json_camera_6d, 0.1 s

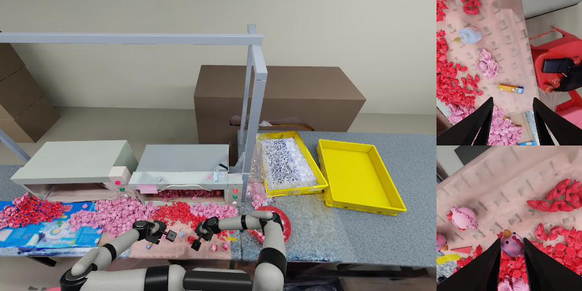R -74 532 1160, 0 70 71, -88 -34 33, 27. L -311 486 1051, 1 70 71, -30 68 -67, 49. Camera 1255, -1 -70 -72
{"right": {"position": [-0.074, 0.532, 1.160], "rotation": [-0.474, 0.630, -0.615, -0.881, -0.338, 0.332], "gripper": 0.027}, "left": {"position": [-0.311, 0.486, 1.051], "rotation": [0.955, 0.205, -0.215, -0.297, 0.685, -0.666], "gripper": 0.049}}

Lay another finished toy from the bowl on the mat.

{"right": {"position": [-0.073, 0.546, 1.171], "rotation": [-0.464, 0.634, -0.619, -0.886, -0.333, 0.323], "gripper": 0.023}, "left": {"position": [-0.311, 0.486, 1.051], "rotation": [0.955, 0.205, -0.214, -0.296, 0.685, -0.666], "gripper": 0.050}}
